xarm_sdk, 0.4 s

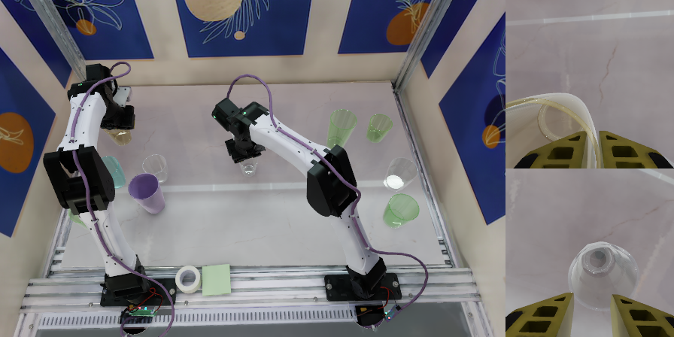R 371 10 108, 25 4 -97, 32 -94 4, 25. L 473 376 146, 36 2 -93, -4 -100 -3, 6. Camera -177 -15 948, 51 0 -86, -2 -100 -2
right.set_servo_cartesian([371.3, 9.7, 107.7, 177.4, -14.3, 19.6])
right.set_gripper_position(226)
left.set_servo_cartesian([472.5, 375.8, 146.0, -178.1, -21.2, -2.9])
left.set_gripper_position(54)

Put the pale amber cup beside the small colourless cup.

right.set_servo_cartesian([376.4, -52.9, 143.2, 177.4, -15.7, 16.0])
left.set_servo_cartesian([444.9, 335.6, 201.3, -178.0, -21.1, -6.5])
left.set_gripper_position(0)
